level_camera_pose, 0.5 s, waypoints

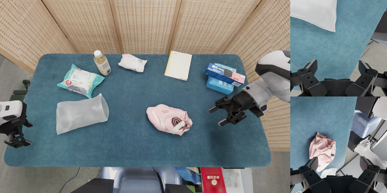R 329 598 135, -72 55 -42, -1 -62 -78, 85. L -507 622 60, 6 97 -25, 40 -25 -88, 84. Camera 754, 1 93 37, 100 -1 0
R582649284428555458499438422085 L373656265506597475540475412084

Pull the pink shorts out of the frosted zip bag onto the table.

R581647280427554457499437422085 L375655264509596475538473412085
